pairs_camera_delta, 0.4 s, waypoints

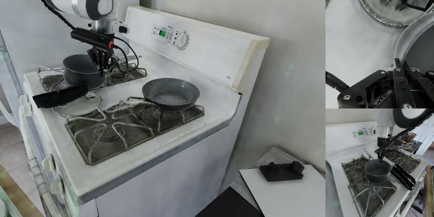R -242 -144 814, -20 79 58, -92 -35 17, 4. Camera 420, 6 -84 -55

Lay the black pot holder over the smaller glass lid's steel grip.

position x=-12 y=-22 z=-9 rotation rx=-1.5 ry=+0.6 rz=-3.7 grip=-4
